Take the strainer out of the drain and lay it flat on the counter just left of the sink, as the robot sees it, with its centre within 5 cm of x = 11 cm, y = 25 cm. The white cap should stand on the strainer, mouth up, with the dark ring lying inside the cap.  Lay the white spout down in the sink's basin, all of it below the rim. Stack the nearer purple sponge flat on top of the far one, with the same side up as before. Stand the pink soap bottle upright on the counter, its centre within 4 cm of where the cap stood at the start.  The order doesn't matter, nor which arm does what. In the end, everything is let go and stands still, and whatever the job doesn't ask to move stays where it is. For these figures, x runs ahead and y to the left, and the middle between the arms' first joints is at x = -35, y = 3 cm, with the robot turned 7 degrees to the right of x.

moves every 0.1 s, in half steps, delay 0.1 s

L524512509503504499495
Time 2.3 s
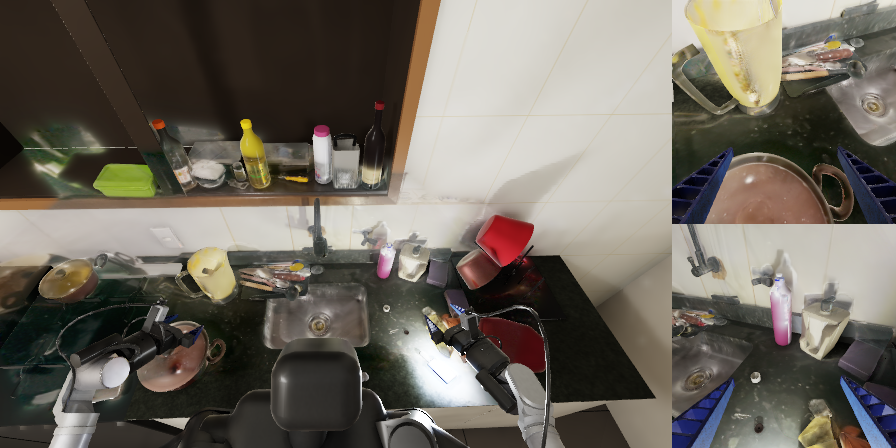C548 R585728357461525589592502539104e601682234 L381732353530559575593497464103e368695237

L547522516505508498495
L584540526508514497487
L607550534510516497489
L624558534508518495483
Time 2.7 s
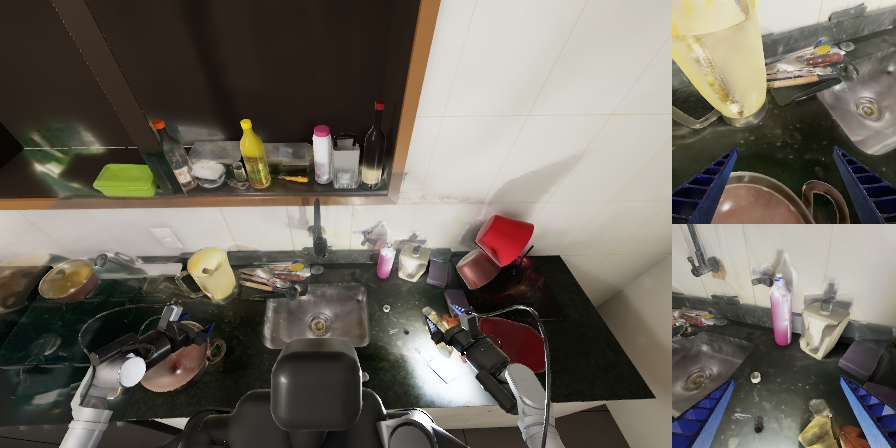C548 R585728357461525589592502539103e601682234 L392737358535555576591499459093e367697240

L626558535509520493488
L626560535508520495483
L624560534507520498489
L628558529499520504484
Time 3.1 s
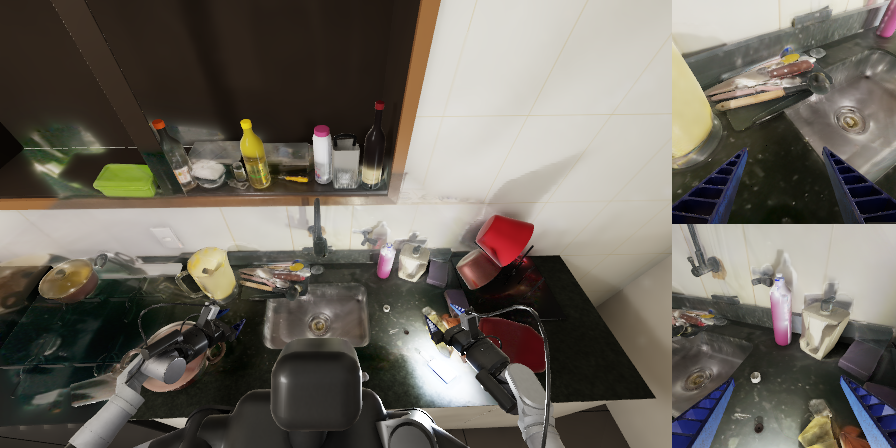C548 R585728357461525589592502539103e601682234 L416749366546548575585499448073e363698254

L629556528493520508489
L632548529486520514483
L631548526480520518489
L631544526473520526484
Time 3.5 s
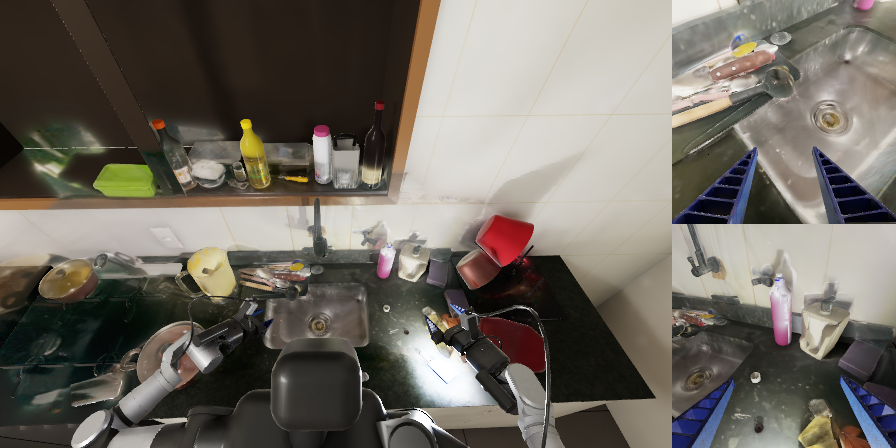C548 R585728357461525589592502539103e601682234 L441762371551558564578501437053e368714275

L629548521466520534489
L624548522466520534485
L616556521466518532490
L592576518472512528491
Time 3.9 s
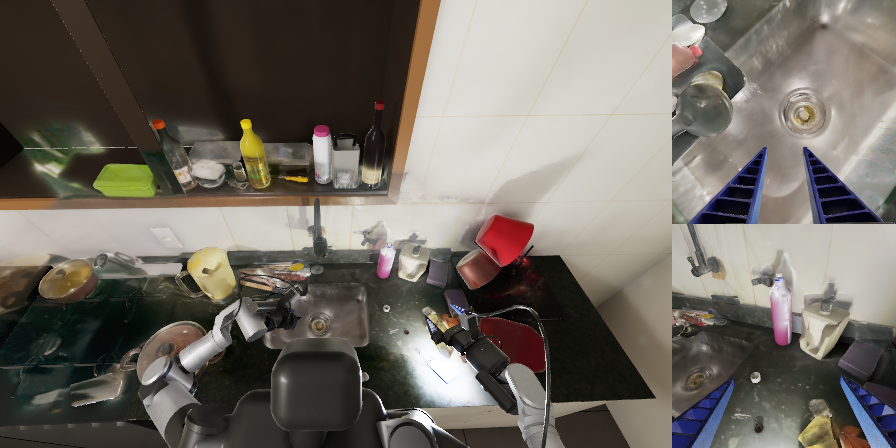C548 R585728357461525589592502539103e601682234 L467773375542581540568501427035e388724307

L568588517478508524495
L540604513485502518500
L527604514491500512500
L514588508493500508500
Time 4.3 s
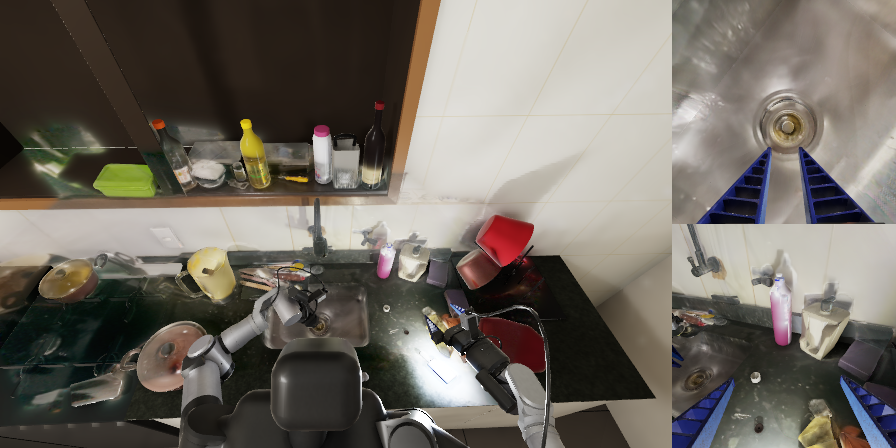C548 R585728357461525589592502539103e601682234 L480791378532591527564500423028e409727320

L509564505496498505500
L502530505
L500512500
hold
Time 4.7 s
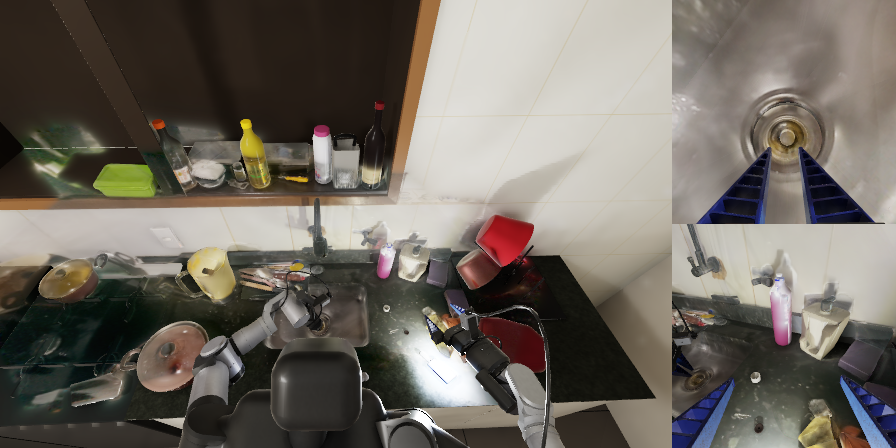C548 R585728357461525589592502539103e601682234 L482801379529593525564500424028e416730320

hold
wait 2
L506518500
L512534502
L509544499
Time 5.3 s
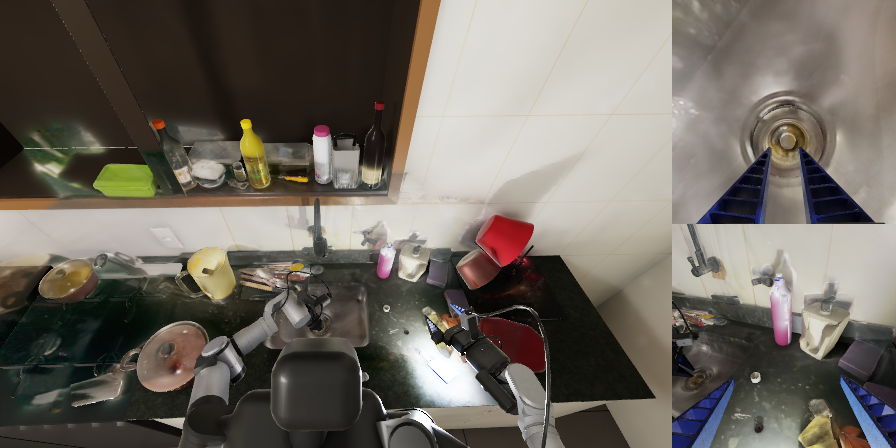C548 R585728357461525589592502539103e601682234 L483803380529592525564500423028e417730319

L504542501
L501536498
L499528497
L498516499497500501480
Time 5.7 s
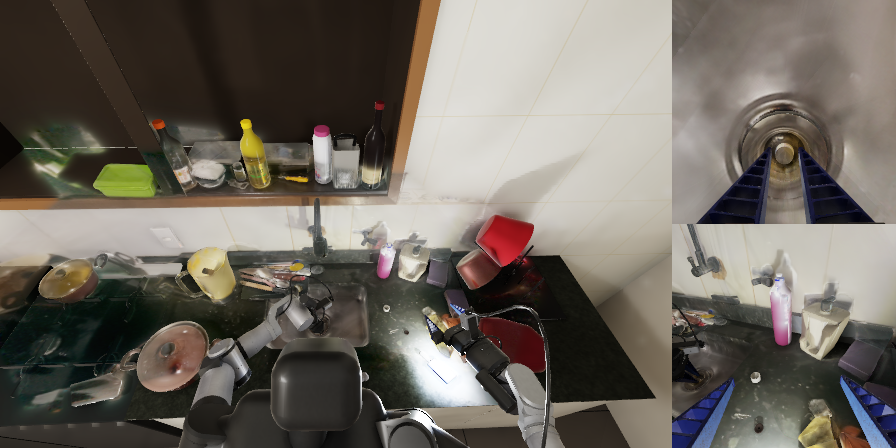C548 R585728357461525589592502539103e601682234 L484811380529592525564500423028e421732319

L498508499497500501480
L500500500500500500489
L501500498500500500490
L500500500500500500490
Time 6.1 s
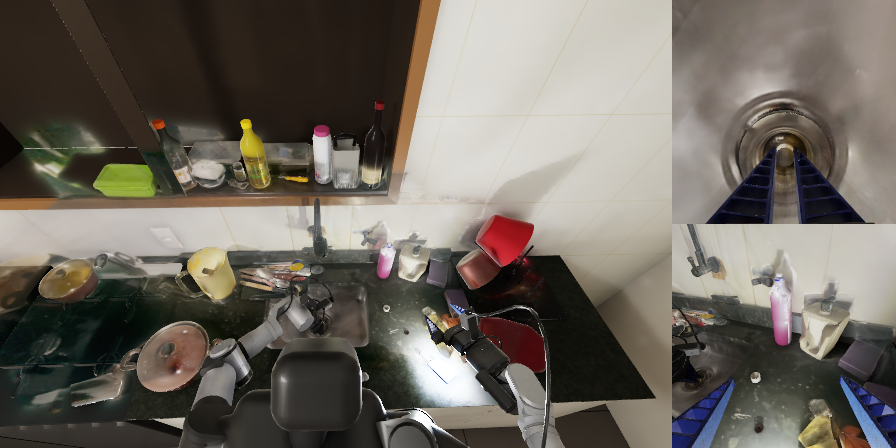C548 R585728357461525589592502539103e601682234 L484812380529593524564500423019e421733318

L500500500500500500490
hold
L498476499
L498450499
L491414501
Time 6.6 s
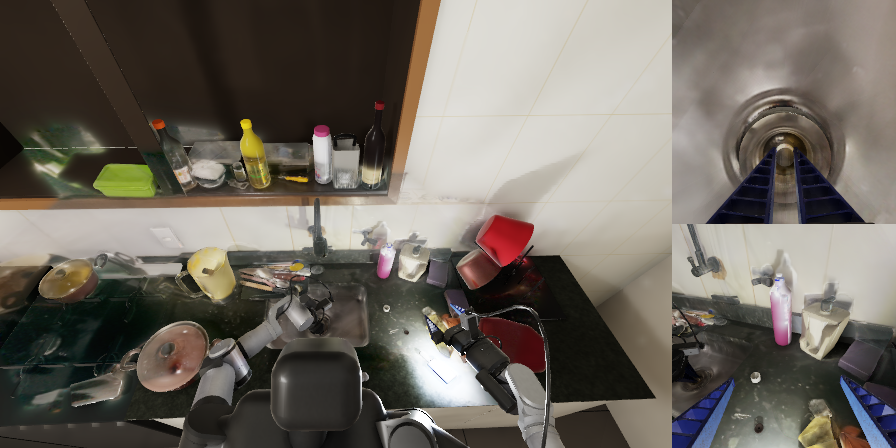C548 R585728357461525589592502539103e601682234 L483810379528593524564500423019e420732319

L483392500
L474378501
L473374498
L457378494503500499490
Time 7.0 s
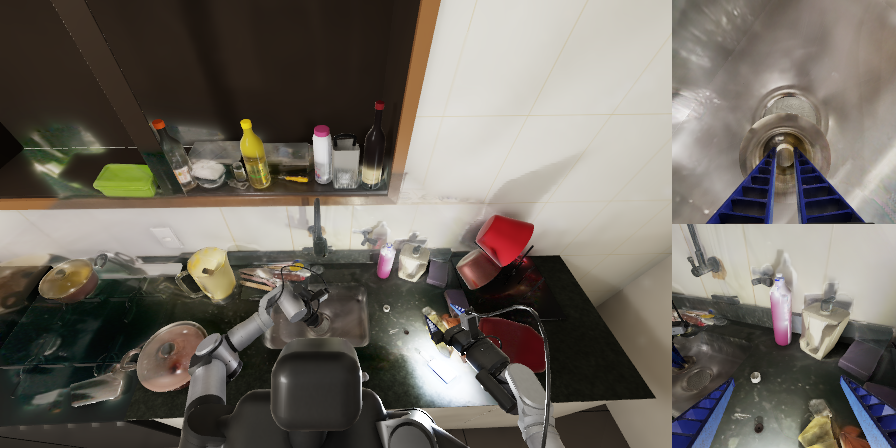C548 R585728357461525589592502539103e601682234 L479789379528593523564500424019e412726321

L445384494503498499490
L418410490503492499490
L402432488503490499490
L383468481500488500490
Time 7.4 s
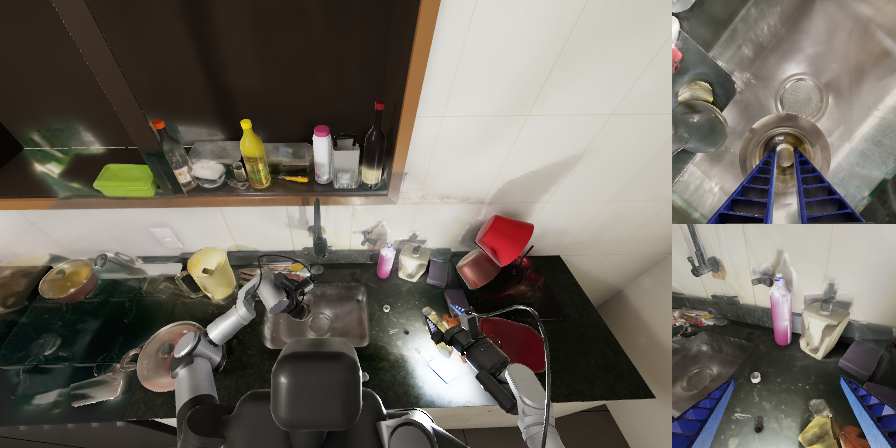C548 R585728357461525589592502539103e601682234 L465768377528593525567500426019e400719320

L380486482500486500490e408474444
L376498478500486500490e409472435
L375498480502486501490
L379506480500486500490
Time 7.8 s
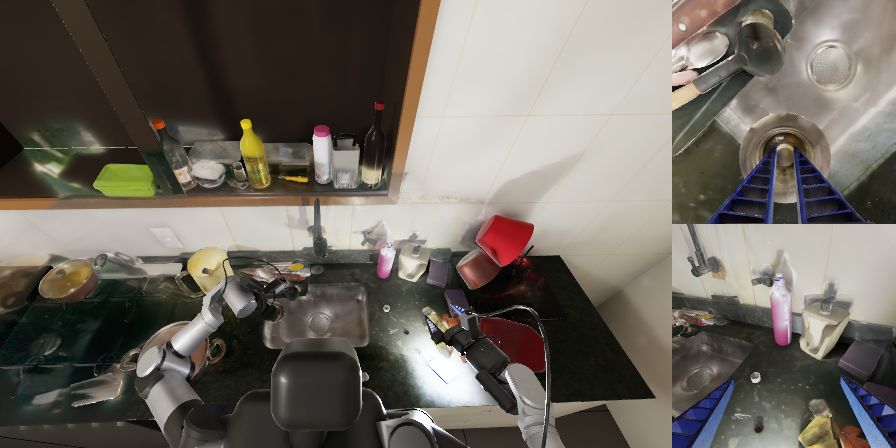C548 R585728357461525589592502539103e601682234 L440765373525593528574500433019e383714309

L383510481500486500490
L422536485500490500490
L458560493500494500490
L485556494
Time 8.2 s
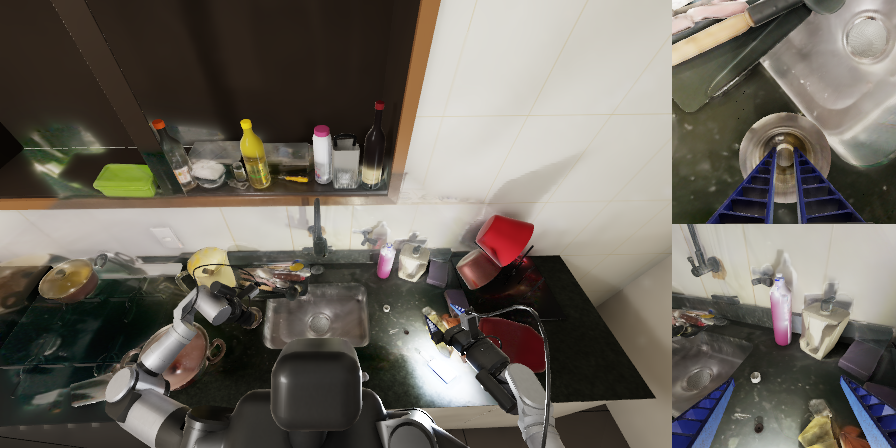C548 R585728357461525589592502539103e601682234 L420770370523593530579500439019e373712297

L495540496
L500518500
L500506500
L500500500
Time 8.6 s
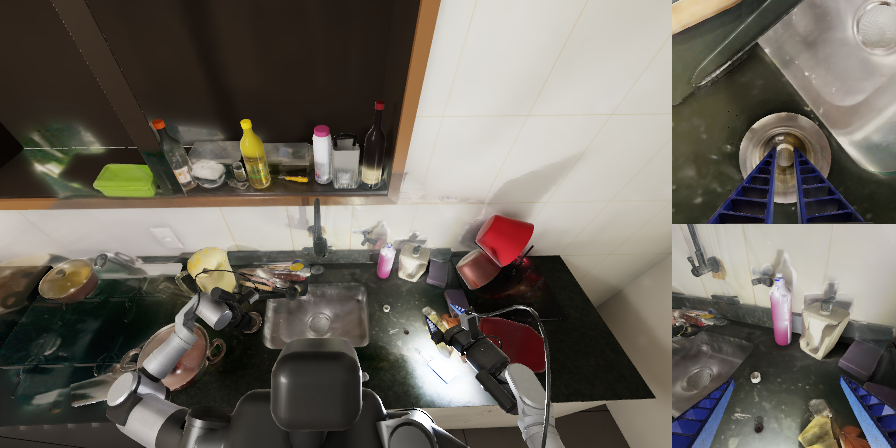C548 R585728357461525589592502539103e601682234 L419776370523593530580500440019e373715295

hold
L500500500500500500514
L502498501500500500510
L499474497500500500507
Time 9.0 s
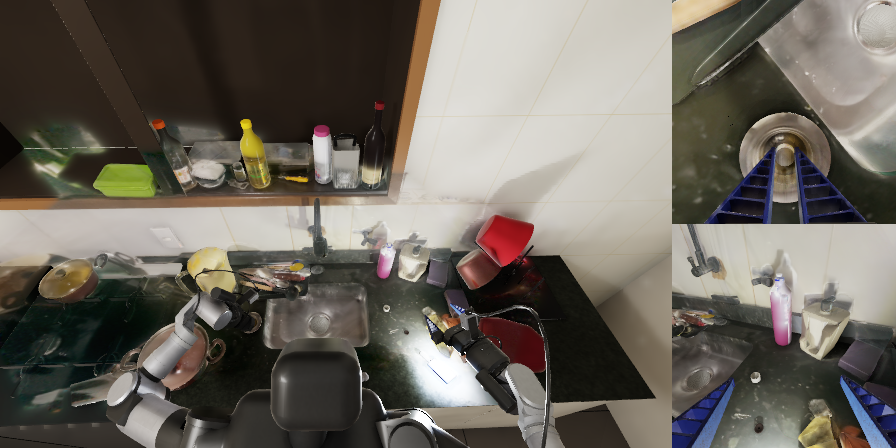C548 R585728357461525589592502539103e601682234 L419776370523593530580500440025e373714295

L494450493
L493440495
L494448493
L497470497
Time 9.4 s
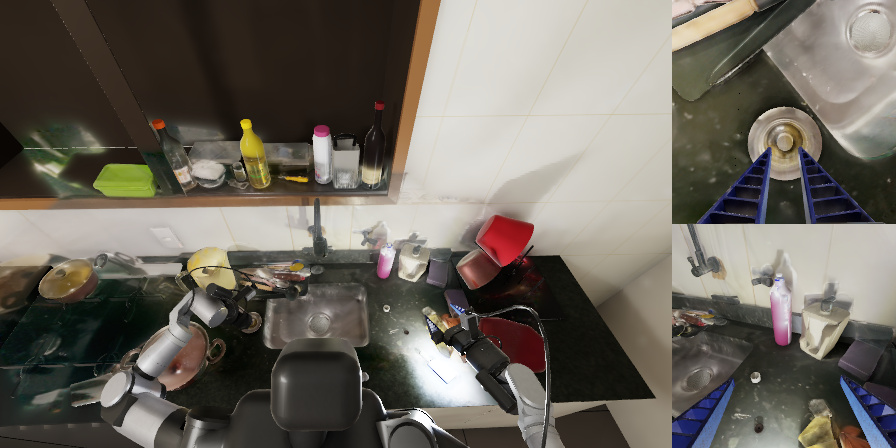C548 R585728357461525589592502539103e601682234 L418768368523593530580500440028e371711295

L498490499
hold
hold
L521500484499498502500
L542500469497496501500
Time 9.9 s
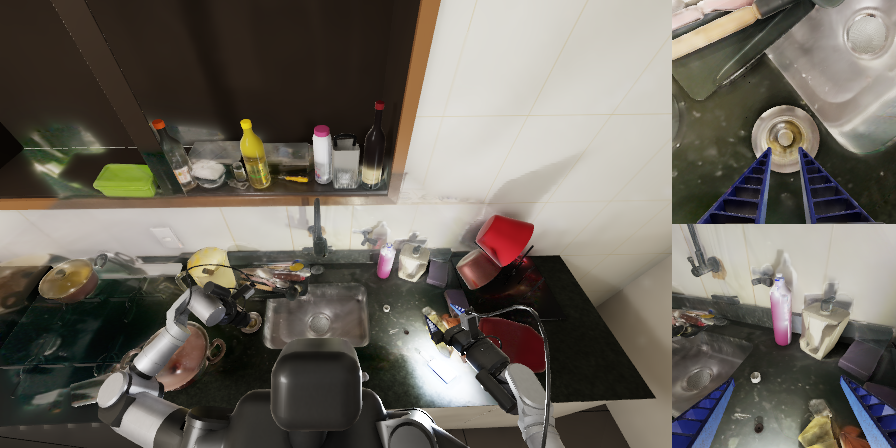C548 R585728357461525589592502539103e601682234 L418765368522593530580500440028e371709295

L573502449497496501500
L591502434495492502500
L608502423494494504507
L608500425496494505507
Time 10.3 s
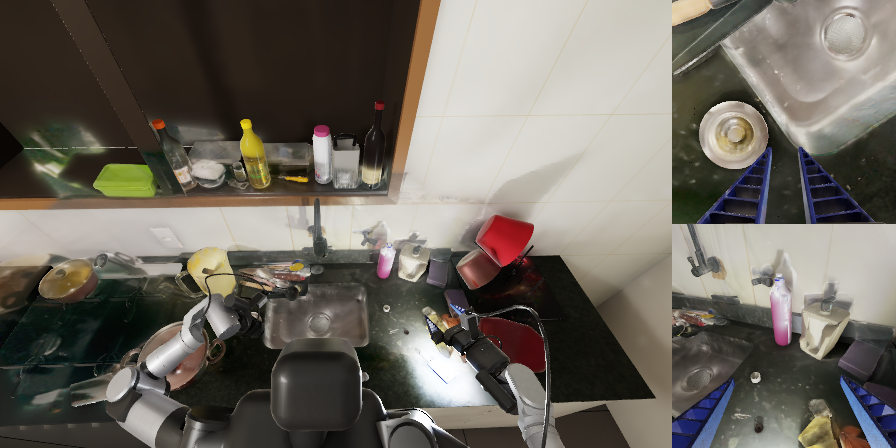C548 R585728357461525589592502539103e601682234 L433766357519594528585499447029e374712299

L608500423497494503507
L608500423495494502500e566506574
L608500423494494504505e582498583
L604502424495494507500
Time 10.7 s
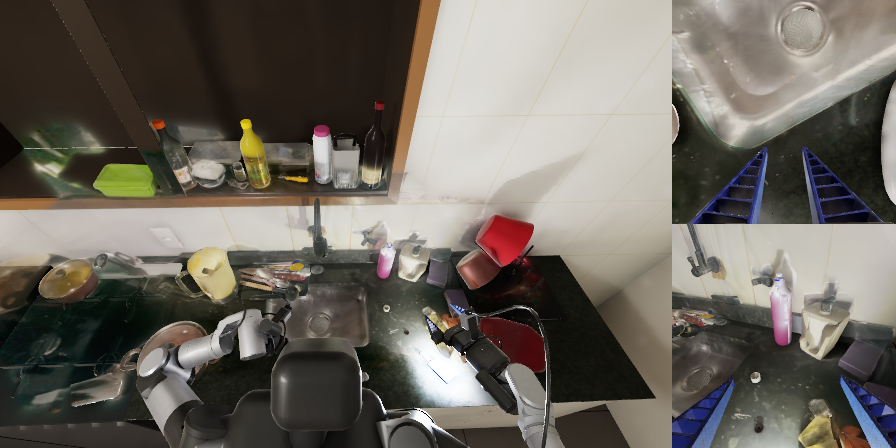C548 R585728357461525589592502539103e601682234 L455766341515596525589499454037e387717311

L601502427496494505505
L595500431497496503500e607470568
L567500453497498503500e581464550
L546502468499498504500
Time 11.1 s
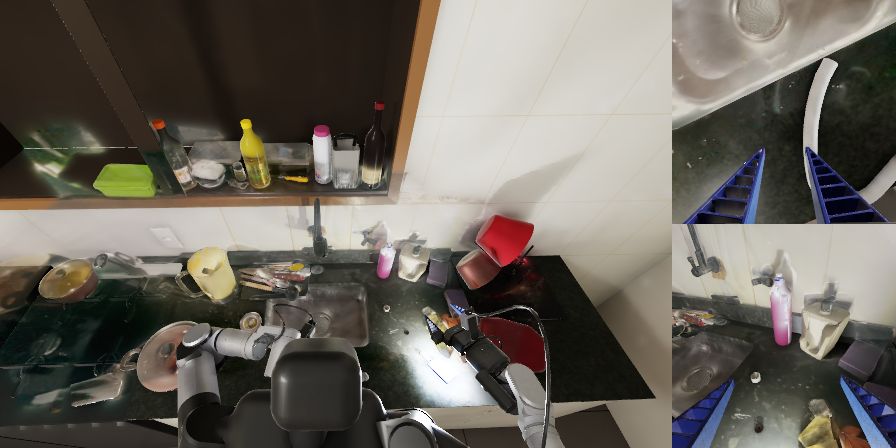C548 R585728357461525589592502539103e601682234 L475766327511597523591499459042e407716325

L523502485
L508500497e508490507
Le496488505
hold
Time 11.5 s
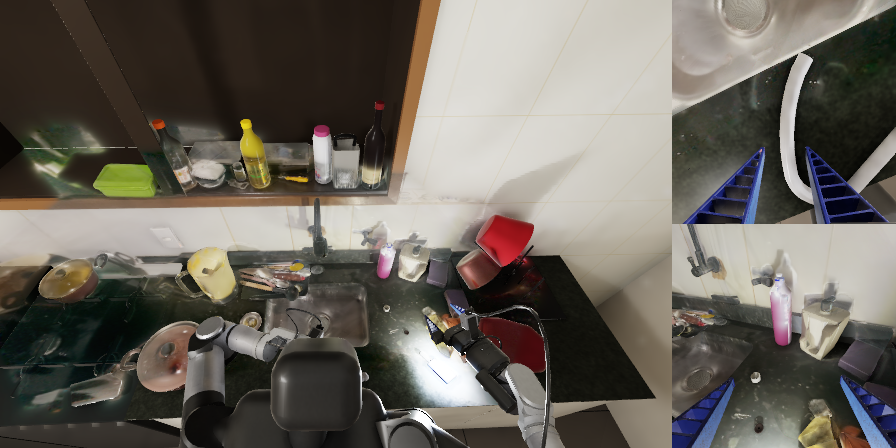C548 R585728357461525589592502539103e601682234 L479766324510597522591500459042e414714328

hold
hold
L504524501
L507548503
L505554498e492498499
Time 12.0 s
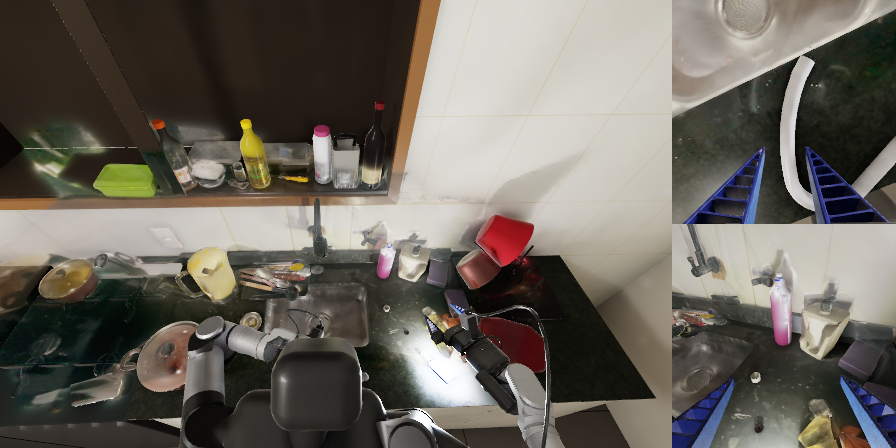C548 R585728357461525589592502539103e601682234 L480769325510597523592500460042e414714328

L501548496e490486503
L497526503500500500465
L497510501500500500465
L501502503500500500477e501464513
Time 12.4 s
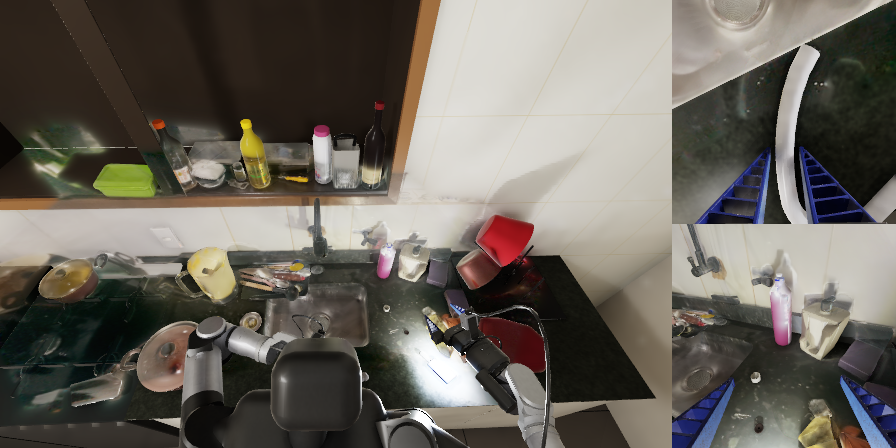C548 R585728357461525589592502539103e601682234 L480777324510597522592500460024e413713328

L502500501500500500491e503456516
L497500503501500503490
L497500501502500501491
hold
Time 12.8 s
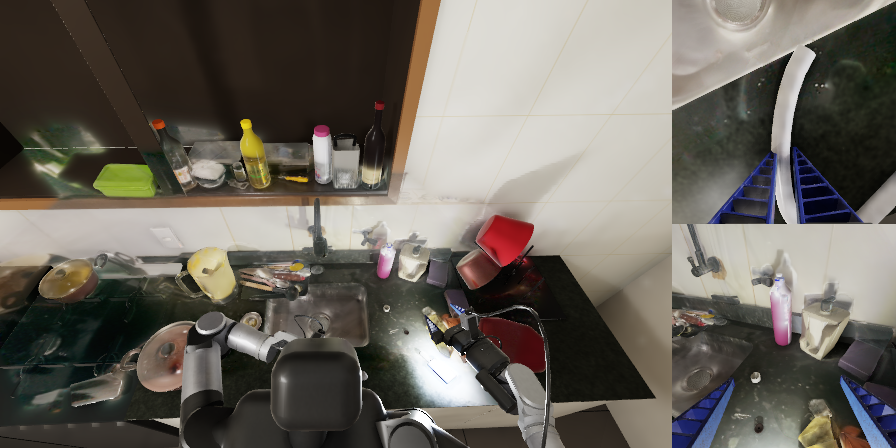C548 R585728357461525589592502539103e601682234 L480777325510597522592500460017e413709330

hold
hold
L500476500
L500452500
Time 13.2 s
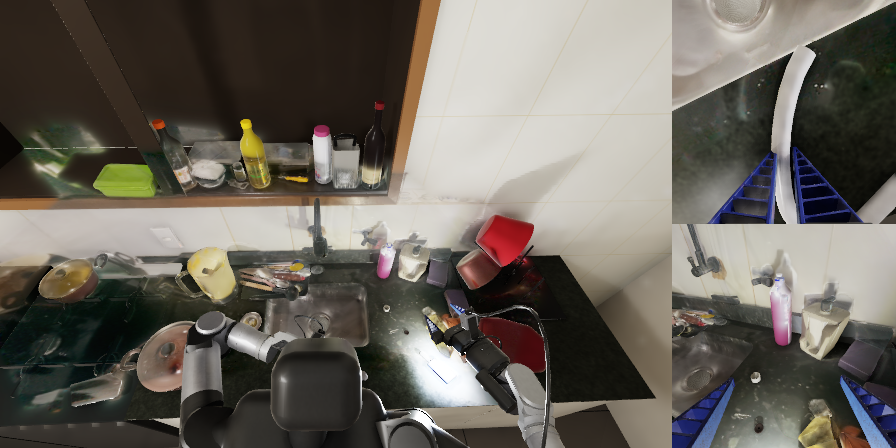C548 R585728357461525589592502539103e601682234 L480776324510597522592500460017e413707330

L505440536501506498490
L506442564501510498490e481426510
L508466604503512499490e477440504
L508490625504516500490
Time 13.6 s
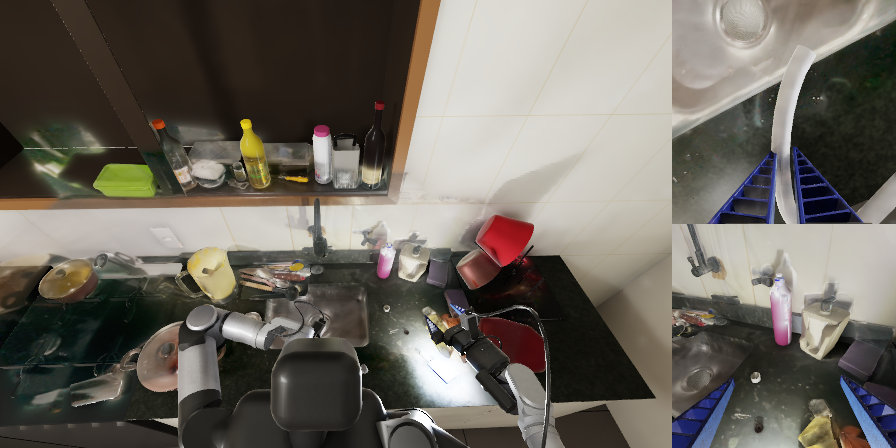C548 R585728357461525589592502539103e601682234 L480767332511597521589500454017e411699332

L504504630501514498490
L506504631501516498490
L505502633500516500490
L506502631500516500490
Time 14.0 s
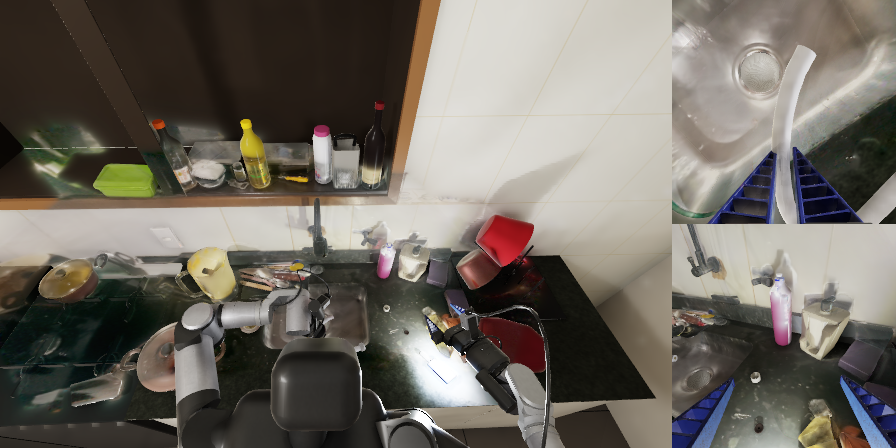C548 R585728357461525589592502539103e601682234 L482767357514597519581500441017e411696332

L505520622501512498490e544524508
L506538609501510498490e551534507
L502570567
L498588538500500500490
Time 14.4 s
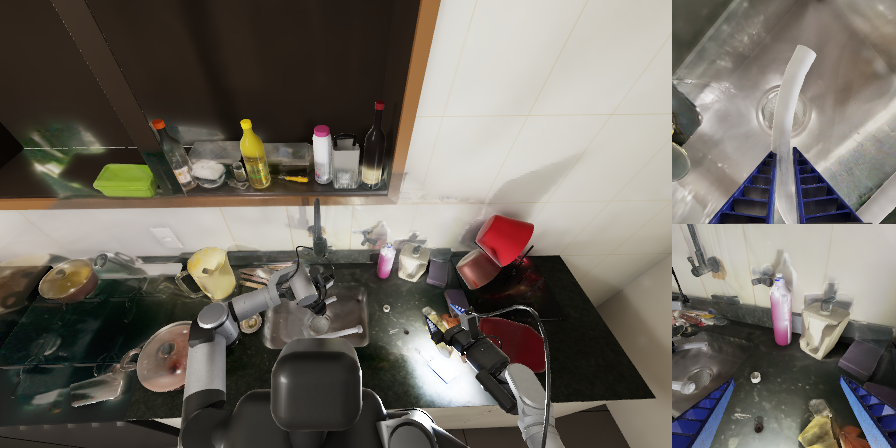C548 R585728357461525589592502539103e601682234 L483773380517597518574500432017e419701333

L498604512
L498602506
L497590503
L497578503
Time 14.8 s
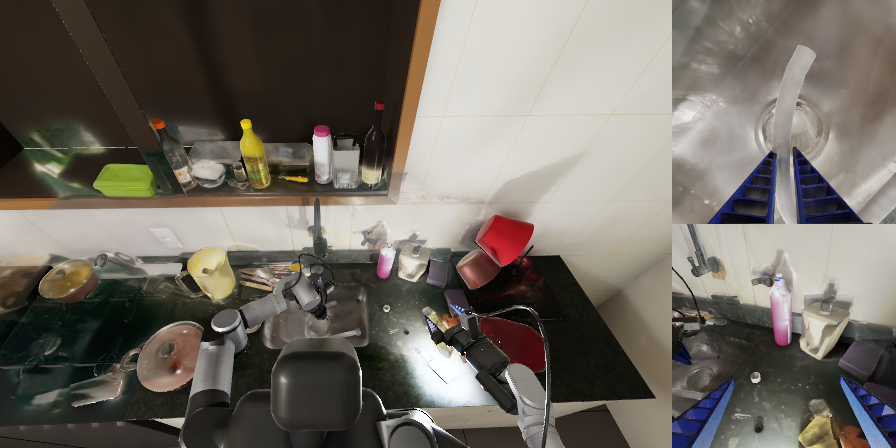C548 R585728357461525589592502539103e601682234 L483793383517597517573500432017e425709332

L499554504
L499536502
L500516504
L499504502e500510496
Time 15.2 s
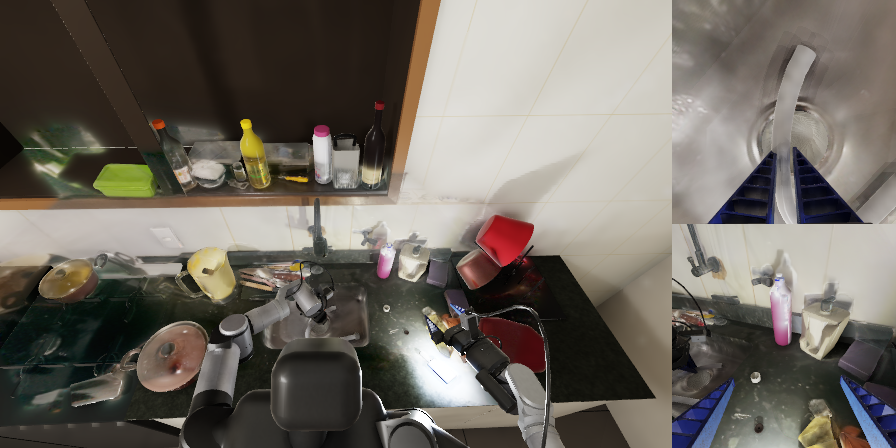C548 R585728357461525589592502539103e601682234 L483803383516597517573500432017e428715330

hold
L504498500
L506498502
L504498501
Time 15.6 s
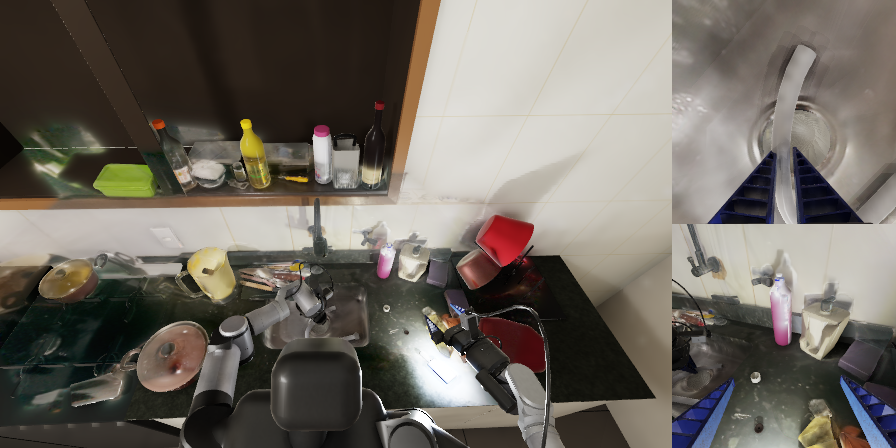C548 R585728357461525589592502539103e601682234 L482803383516597517573500432017e428716330

hold
hold
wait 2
L499498502501500498519
L499498502501500498519
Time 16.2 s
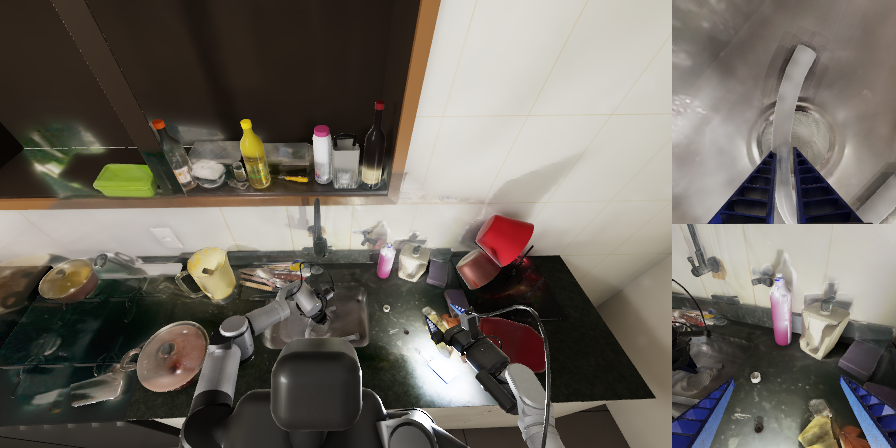C548 R585728357461525589592502539103e601682234 L483803383516597517573500432019e428716330

L495476496500500500515
L493450491
L487410489
L485388484
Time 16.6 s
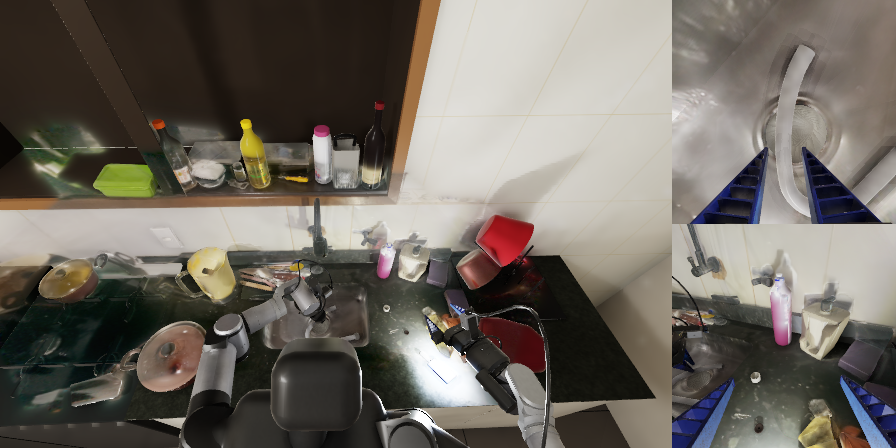C548 R585728357461525589592502539103e601682234 L481796382516597517574500433035e423712330

L470380478503500497500
L454384470
L426404459505498498500
L413420454508496495500e386480457
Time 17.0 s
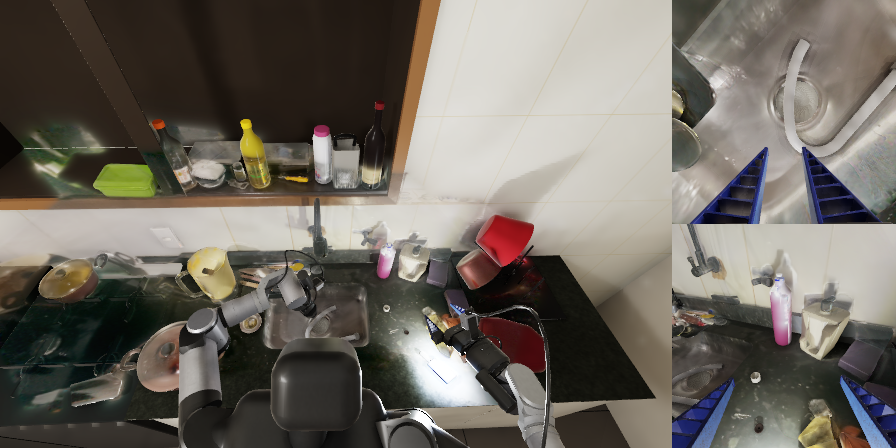C548 R585728357461525589592502539103e601682234 L472773377517597519575500434035e408703329

L395442443508496495500e379488437
L395450445509496493500
L393454444507496494500
L393454444507494494500
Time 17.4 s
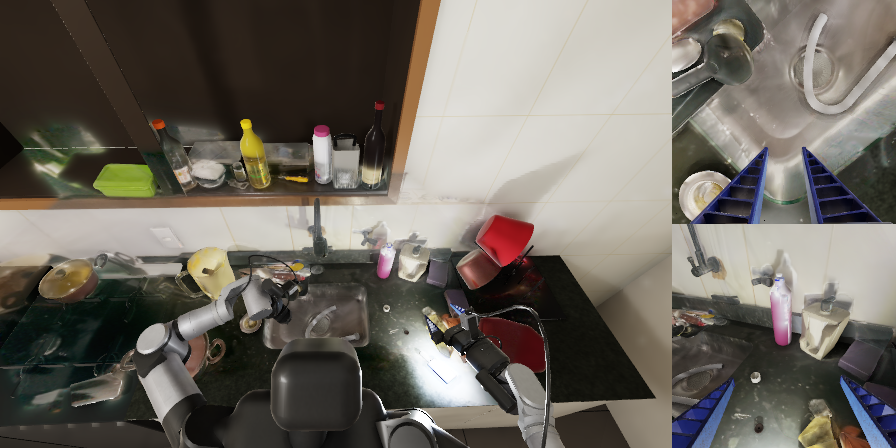C548 R585728357461525589592502539103e601682234 L451761367520595526578501437035e385696316

L390454445508494495500
L388454445508494495500
L388454445508494495500e447388352
L388454447508494495500e492334347
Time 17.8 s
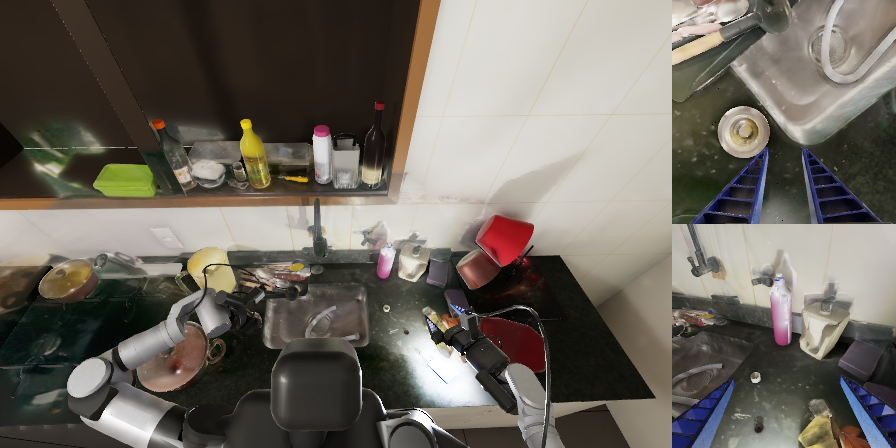C548 R585728357461525589592502539103e601682234 L428751357524592532580500441035e368679292

L388456447508494497500
L381458448508490497500
L387462448505490498500e564402400
L390460456506488496500e542454413
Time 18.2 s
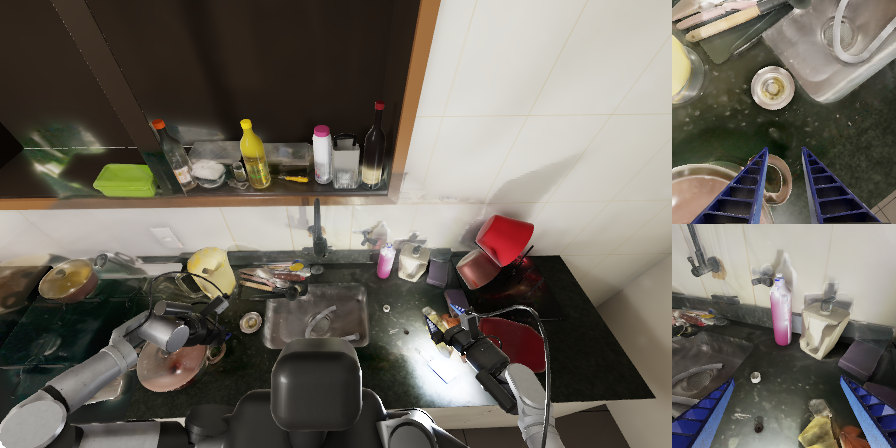C548 R585728357461525589592502539103e601682234 L407741346527589538582500442035e373650265

L418468469506490496500
L442478478505492498500
L473488487
L489496496
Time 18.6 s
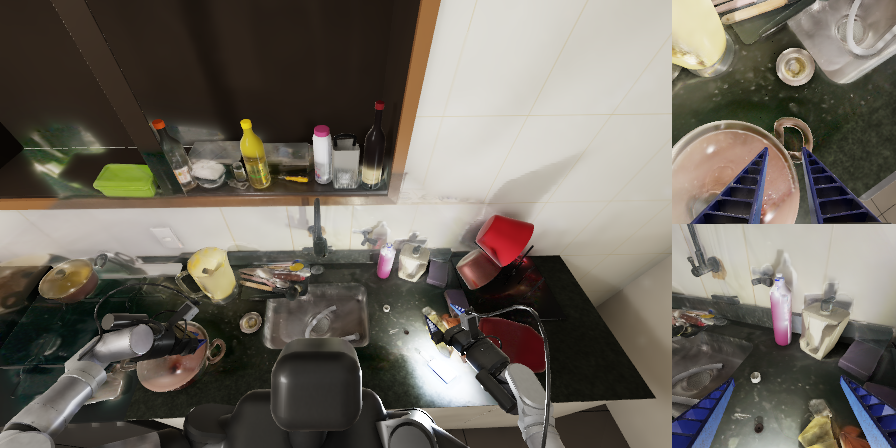C548 R585728357461525589592502539103e601682234 L392736340526587542585500447035e378645253

hold
hold
R509514510503514499500
R518526520503528499500
R523542530504546500500
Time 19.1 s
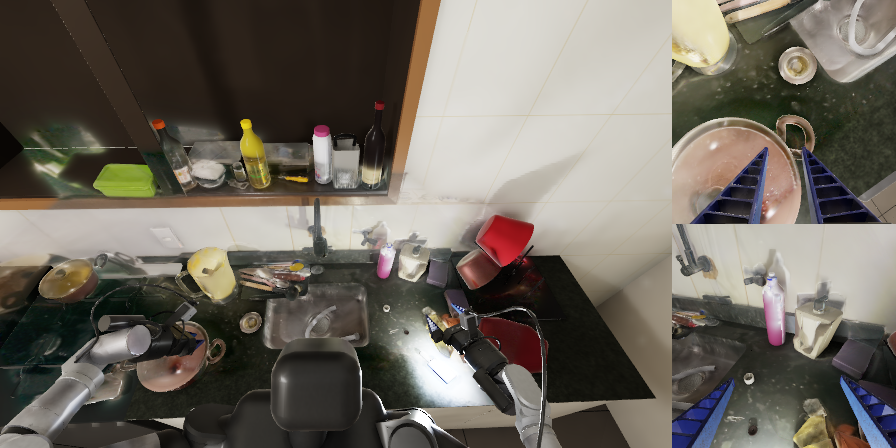C548 R587730359468525591595501533103e601685233 L392735339526586543585500447035e378645252

R530552539506558500500
R527560542508562501500
R528560545510564502500
R533566549506562500500
